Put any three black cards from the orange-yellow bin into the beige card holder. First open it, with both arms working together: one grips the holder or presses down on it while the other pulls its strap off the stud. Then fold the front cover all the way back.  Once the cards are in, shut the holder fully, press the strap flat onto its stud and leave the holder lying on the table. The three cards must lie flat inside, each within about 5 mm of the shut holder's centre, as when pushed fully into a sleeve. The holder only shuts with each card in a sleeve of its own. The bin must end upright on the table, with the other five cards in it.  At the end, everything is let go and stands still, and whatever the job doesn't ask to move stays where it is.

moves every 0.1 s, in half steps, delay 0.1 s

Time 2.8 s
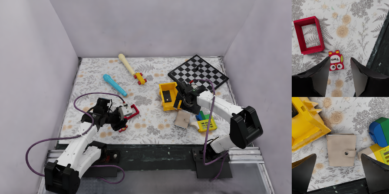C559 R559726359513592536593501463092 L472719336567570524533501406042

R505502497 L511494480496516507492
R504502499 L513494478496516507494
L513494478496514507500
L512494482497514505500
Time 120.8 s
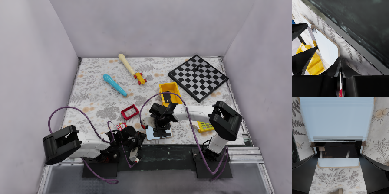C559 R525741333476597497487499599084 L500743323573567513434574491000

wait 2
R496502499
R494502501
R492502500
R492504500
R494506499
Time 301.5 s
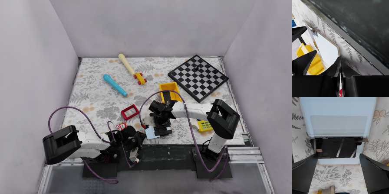C559 R526741336478598495478500597089 L500743323573567512434574491000

R495484503503500507500
R495486503503500507500
R495486503503500507500
R496486501503500505500
R498492502
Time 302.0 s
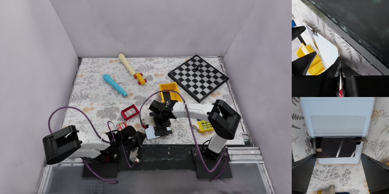C559 R525739336477597496478499597091 L500743323573567512434574491000

hold
hold
R498504498498498502500
R497504495497498503500
R495504493495496505500
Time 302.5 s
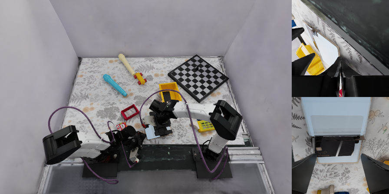C559 R525738336476597496477498597091 L500743323573567512434574491000

R496504491492496506500
R496504489492494508500
R495506487492494508500
R497506487492496508500
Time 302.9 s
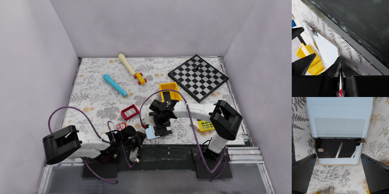C559 R524738335474596494475500597091 L500743323573567512434574491000

R499508487492496508500
R503510488493496505500
R502508490495498503500
R502508492
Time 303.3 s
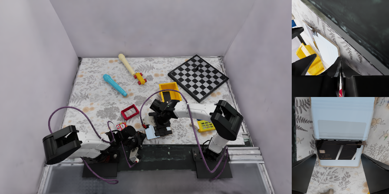C559 R523738334471595491473501596091 L500743323573567512434574491000

R504508493
R504508493
R504508493
R503508495
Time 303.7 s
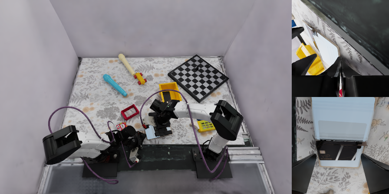C559 R523738334470595490473501596091 L500743323573567512434574491000

R503504497
hold
hold
hold
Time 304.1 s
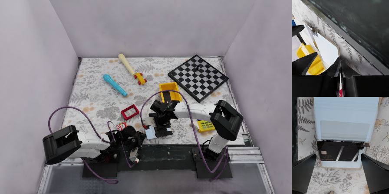C559 R524739333470595489473502596091 L500743323573567512434574491000

hold
R502502500
R504504501
R504504501
R505506503
R503504503502500500500
R503504503
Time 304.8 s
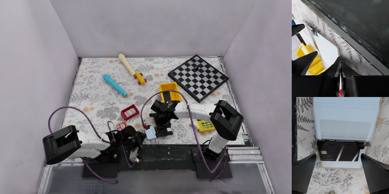C559 R524740333470595489473502596091 L500743323573567512434574491000

R502504502
hold
hold
R500502502
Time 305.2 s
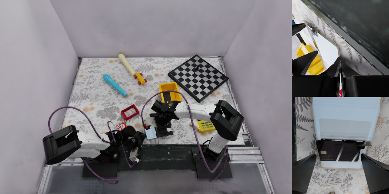C559 R525740333470595490473502596091 L500743323573567512434574491000

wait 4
R502504500
R502506500
R502506500
R500506502
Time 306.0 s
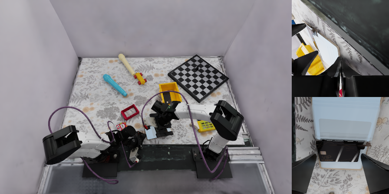C559 R525741333470595490473502596091 L500743323573567512434574491000

R500506502
R500506502
R502506500
R502506500
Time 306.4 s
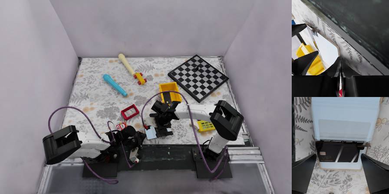C559 R524741334469595490473501596091 L500743323573567512434574491000

R502508500
R502506500
R502506500
R504506499
R502506500
R502506500
R502504500
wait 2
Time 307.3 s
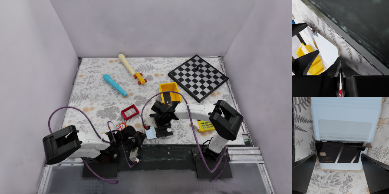C559 R525742333470595490473502596091 L500743323573567512434574491000

hold
R500500500502500500495
R500500500502500500495
R500500500502500500494
R502500502502500500494
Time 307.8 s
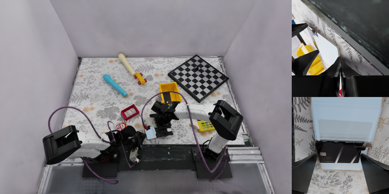C559 R525742333470595490473502596089 L500743323573567512434574491000

R502500502502500500494
R500500502502500500494
hold
hold
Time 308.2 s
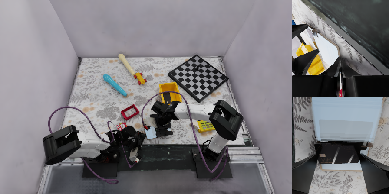C559 R525742333470595490473502596085 L500743323573567512434574491000

hold
R500500502500500502507
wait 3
R500498500
R502496502502500500500
R503496503502500498505
R505494503
R506492501
R508492502
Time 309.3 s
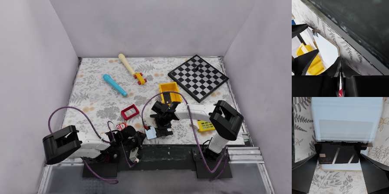C559 R525742333469595490473501596085 L500743323573567512434574491000

R508492502
R506492501
R506492501
R506492501
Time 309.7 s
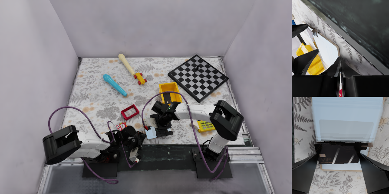C559 R525742333469595490472501596085 L500743323573567512434574491000

R506492501
R504492499
R501492494
R499494494
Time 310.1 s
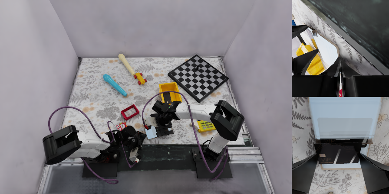C559 R526741334470595492473499596085 L500743323573567512434574491000

R499496494
R497498495
R495498497
R494498499
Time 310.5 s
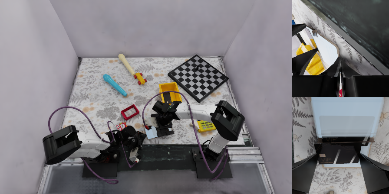C559 R526741334471595492473500596085 L500743323573567512434574491000

R494498501
R496498501
R494498499
R494496501
R494498499
R496498501
R496496501502500500500
R497494503
R499494504502500498500
R501494506503502497500
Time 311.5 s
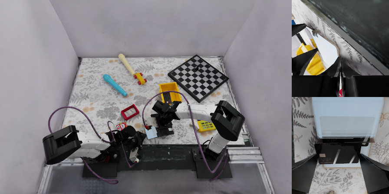C559 R526741334471595491473500596085 L500743323573567512434574491000

R503496507503502495500
R502498509503502495500
R504502511504502493500
R505504513504504491500
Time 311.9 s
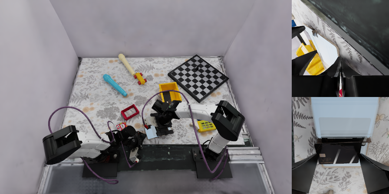C559 R525739335470595492473500596085 L500743323573567512434574491000

R505508515505504489500
R507512514505504489500
R507516514503504486500
R509518512503504486500
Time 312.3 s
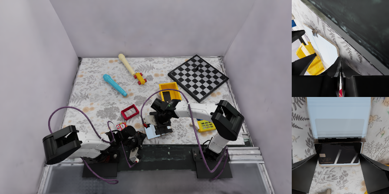C559 R524738336471595493473498596085 L500743323573567512434574491000

R508516510503504488500
R510516509502504490500
R511514505502504490500
R511514505502502490500
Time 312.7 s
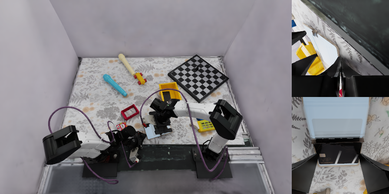C559 R524739337472596494474498596085 L500743323573567512434574491000

R511514505502502490500
R509514504502502492500
R508512502502502492500
R506508501
R502504500
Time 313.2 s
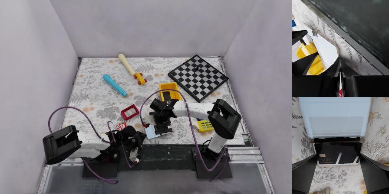C559 R525740338475597495474498597085 L500743323573567512434574491000

hold
hold
hold
hold
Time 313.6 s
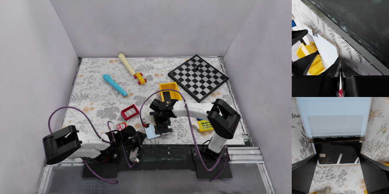C559 R525740338476597496475498597085 L500743323573567512434574491000

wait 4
R498502498
R498502498498500498500
R498502498
R498502498501500496500
R498502498
R498502498501500494500
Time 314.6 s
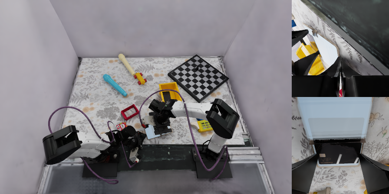C559 R525741337477597495474499597085 L500743323573567512434574491000

hold
hold
hold
hold
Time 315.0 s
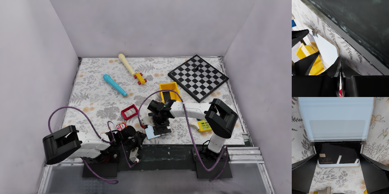C559 R524741337479598495474499597085 L500743323573567512434574491000

hold
hold
hold
hold
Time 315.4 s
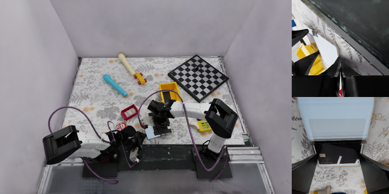C559 R525741337479598496474499597085 L500743323573567512434574491000

R500502500
R500504498
R500504498
R500504498
R500504498
R500504498
R500504498
R500504498
R502504498
R502504498
R502504498
R502504498
R504504499
R505504497
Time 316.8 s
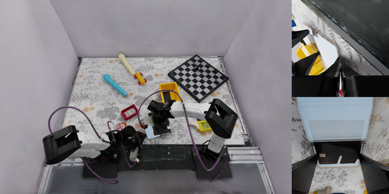C559 R524741337479598496474498597085 L500743323573567512434574491000

R504502499
hold
hold
hold
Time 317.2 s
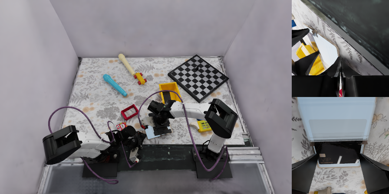C559 R525741337479598496474499597085 L500743323573567512434574491000

R498500500
R496500501
R494500501
R494500501500500502500
R492500500
R489498502499500504500
R489498502
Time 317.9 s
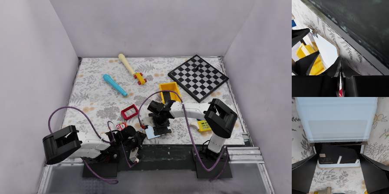C559 R525742337479598496474499597085 L500743323573567512434574491000

R490498500
R490498500
R492498500
R490498500
R490498500
R492498500
R492498500
R492498500
R492496500
R492496500
R494498501
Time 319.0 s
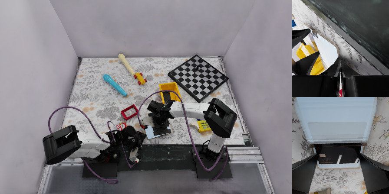C559 R524742337479598495475499597085 L500743323573567512434574491000

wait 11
R504496501
R502496500
R502496500
R502494500
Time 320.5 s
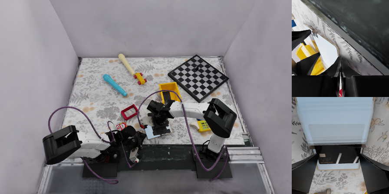C559 R523742337478597495475499597085 L500743323573567512434574491000

R502496500
R502496500
R502498500
hold
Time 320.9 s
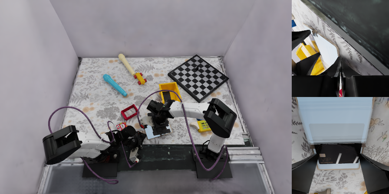C559 R523741337478597495474499597085 L500743323573567512434574491000

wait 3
R498498500502500502500
R496498499
R494498499
R492498498501500504500
R490498500
R490498500503500507500
R490496500503502507500
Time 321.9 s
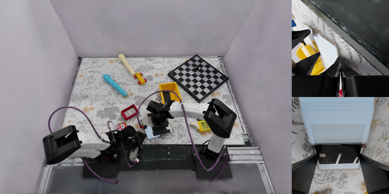C559 R523741336478597495474499596085 L500743323573567512434574491000

R491498502503502507500
R493498503
R496498501
R496498501
R496498501
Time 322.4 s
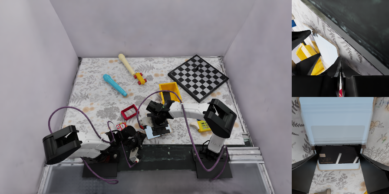C559 R522741336477597496474498596085 L500743323573567512434574491000

hold
R503506497
R505506497
R505504497
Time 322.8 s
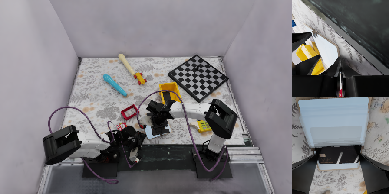C559 R521741337475597497474497597085 L500743323573567512434574491000

R503502497
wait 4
R500502498498498500500
R501502496
R501504496496496499500
R501504496
R501504496
R500504498
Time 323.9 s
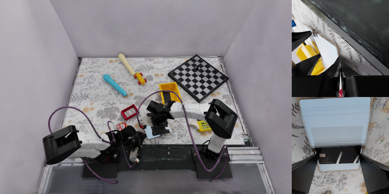C559 R521741336475597496474497597085 L500743323573567512434574491000

hold
hold
hold
hold
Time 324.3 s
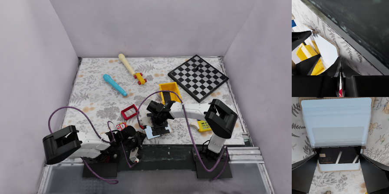C559 R521741336475597495474498596085 L500743323573567512434574491000

hold
hold
hold
hold
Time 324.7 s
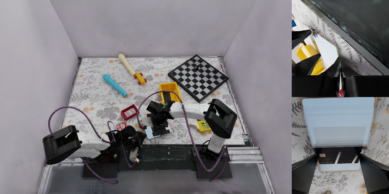C559 R522742336476597494473499596085 L500743323573567512434574491000

R497498503
R497498503
R497498503
R495498503
R495498503502500498500
